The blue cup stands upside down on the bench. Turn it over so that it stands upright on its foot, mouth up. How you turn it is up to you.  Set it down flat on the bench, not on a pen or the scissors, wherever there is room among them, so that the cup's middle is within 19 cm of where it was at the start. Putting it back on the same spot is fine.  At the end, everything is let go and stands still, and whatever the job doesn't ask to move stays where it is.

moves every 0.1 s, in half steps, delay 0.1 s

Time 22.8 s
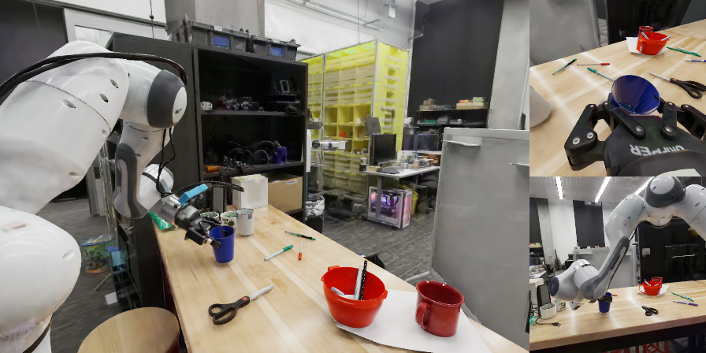C511 R470594453586547480477499403080e437485379

R499522502502500501514
R498514503502500501508
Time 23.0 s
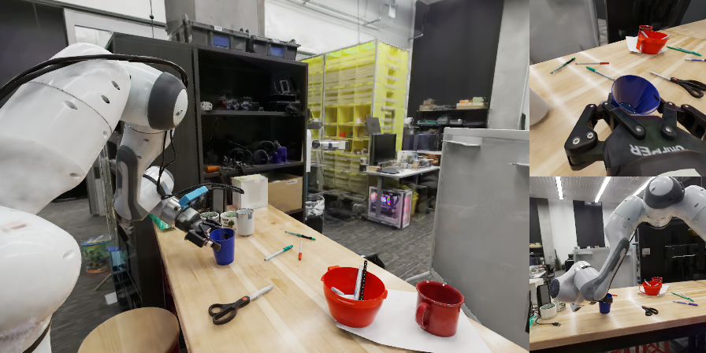C511 R470595452586546479477499403080e437486379

R498512503502500501508
R498512503
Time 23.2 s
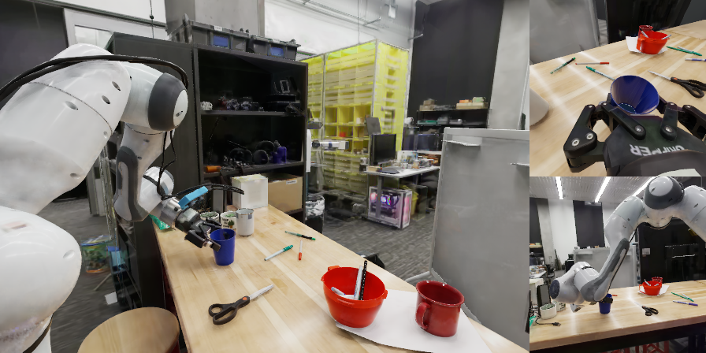C511 R470596452586546479477499403088e437486380

R498510503
R498508503
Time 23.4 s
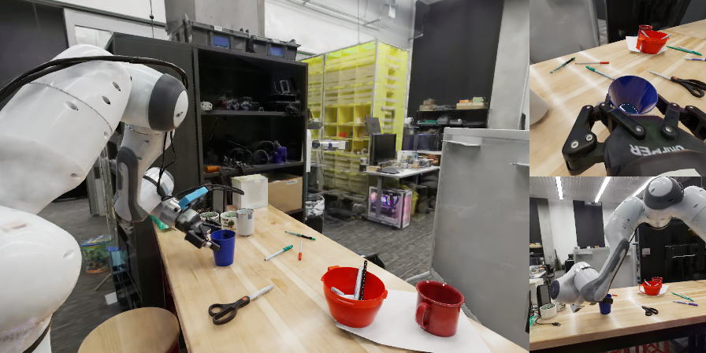C511 R470596452586546479477499403087e437486380

R498506503
R498506503
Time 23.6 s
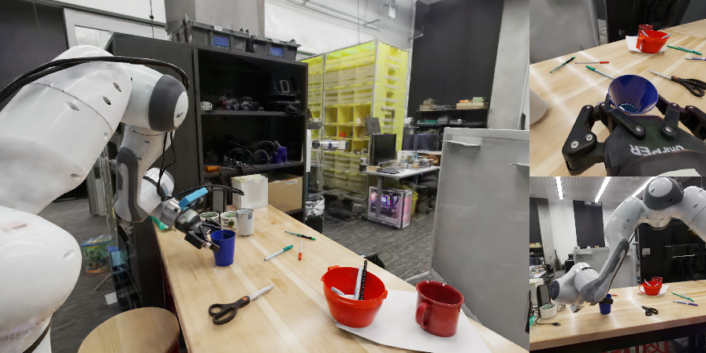C511 R470597452586546479477499403087e437487380

R498504503
R500504503
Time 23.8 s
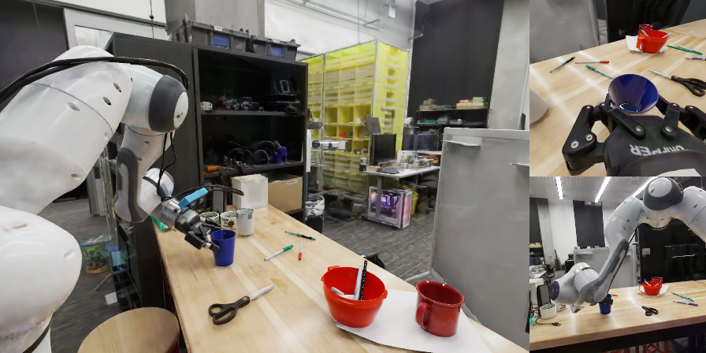C511 R470597453586546479477500403087e437487380

R500502503
R487502498
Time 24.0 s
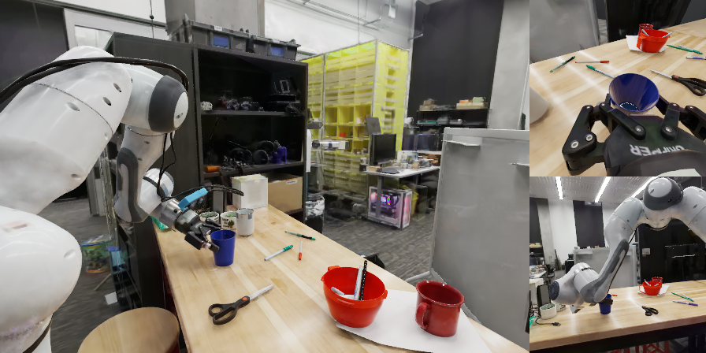C511 R470597453586547480477500403087e437487380

R475502494
R457496498
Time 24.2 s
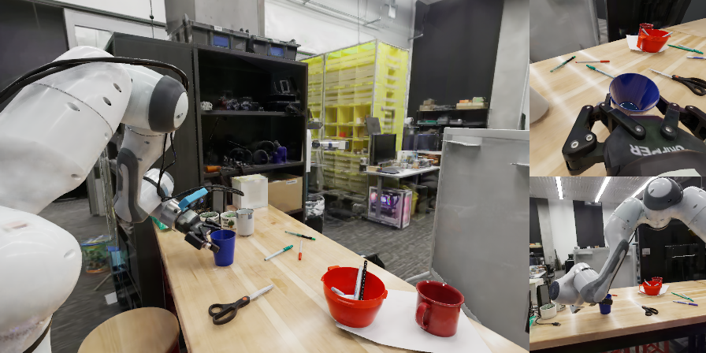C511 R469597453586547480477500403087e437487380

R444490499
R441460500
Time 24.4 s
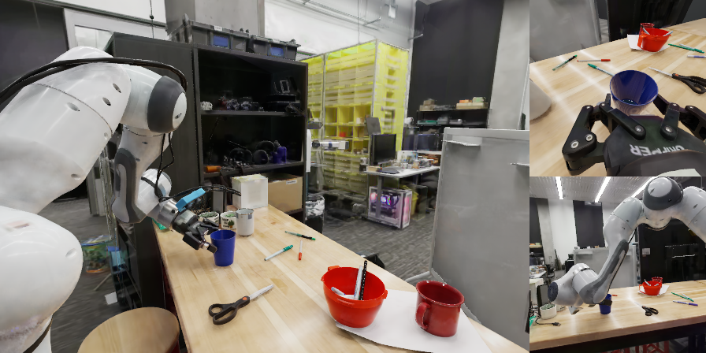C511 R466597454587547482479501402087e435487381

R442430498
R457396494
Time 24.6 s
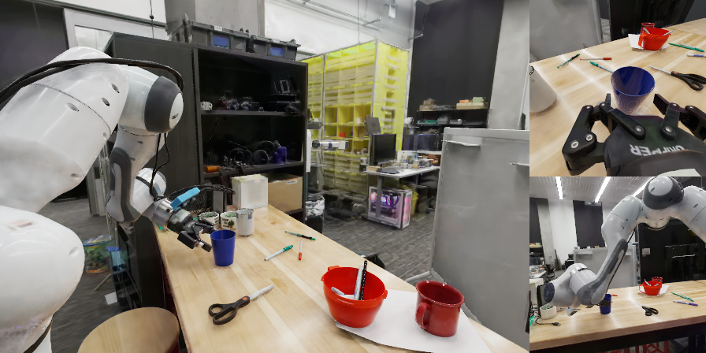C511 R461595455587547483480501402087e434487381

R470372491496504502500
R484394484496504502500
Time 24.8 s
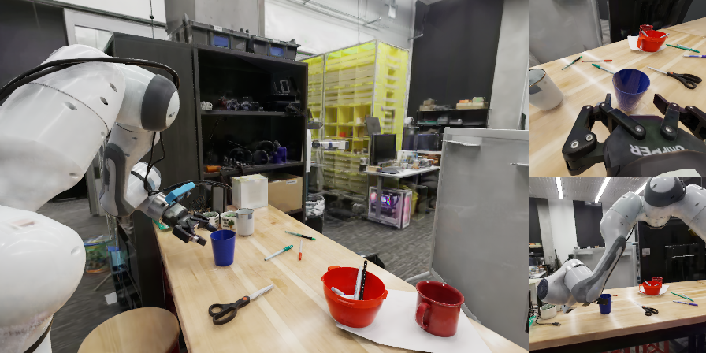C511 R459590456587547482479502402087e432485380

R492426480493502503500
R498460476493502503500
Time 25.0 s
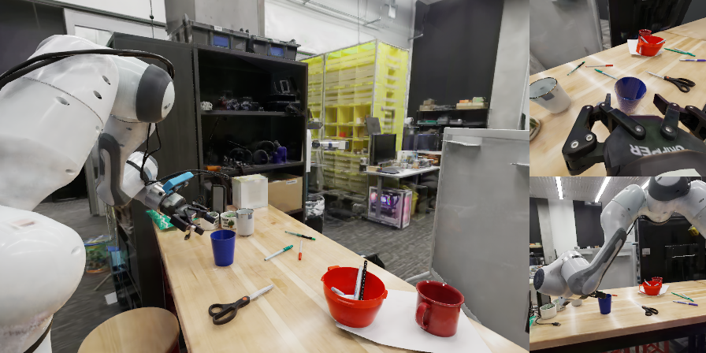C511 R458581458586547483478504402087e431481377

R500484473492502501500
R499492470492502501500
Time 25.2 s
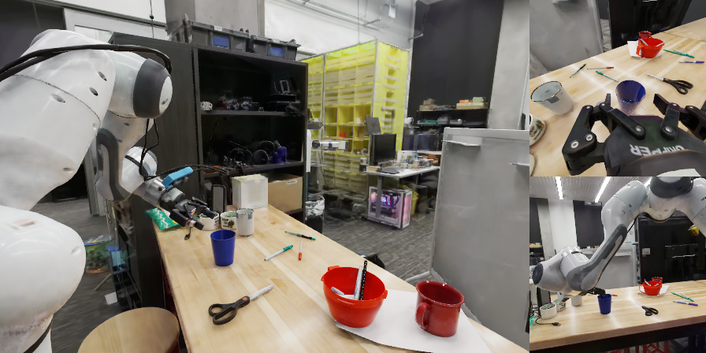C511 R458580458586547483479504402087e431481376

R499492470492502501500
R500490476494502501500
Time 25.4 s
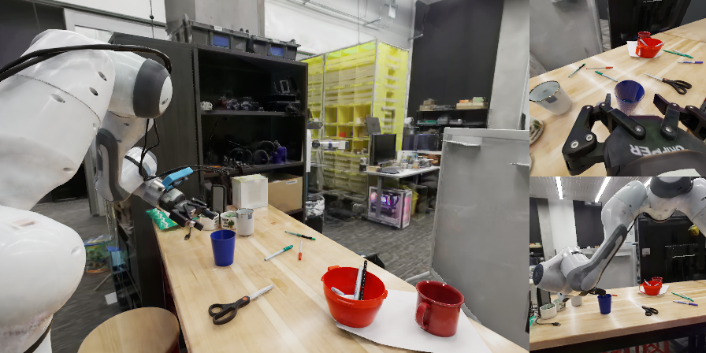C511 R458581456586547481478502402087e431480376

R502488484
R501488491
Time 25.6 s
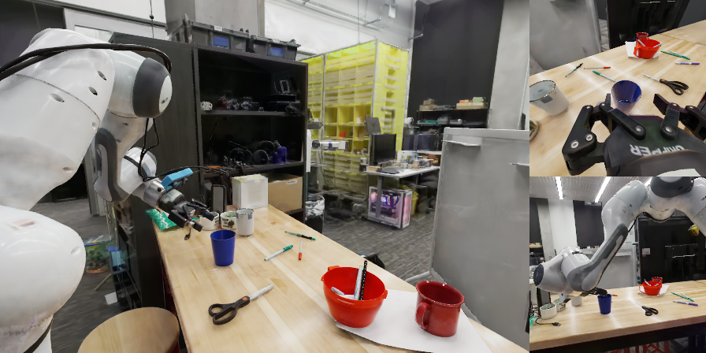C511 R458580455586547481478501403087e431480376

R501492496
hold
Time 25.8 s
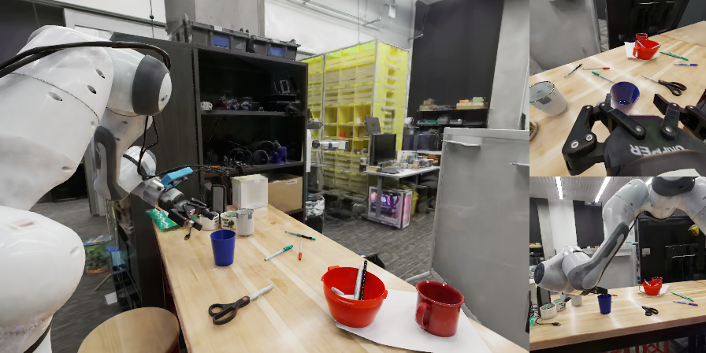C511 R458579454586547480477500403087e431479375

hold
R499504502
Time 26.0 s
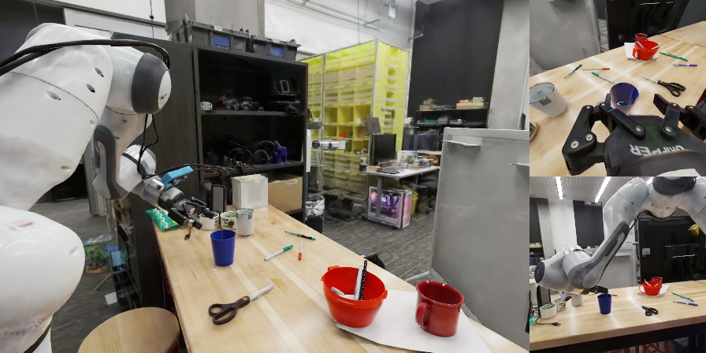C511 R458579454586547480477500403087e431479374

R500504503
R499504504
R499504504
R499504504
R499504504
R499504504
R499504504
R499504504
R499504504
R499504504
R499504504
R499502504
R499502504
R499502504
hold
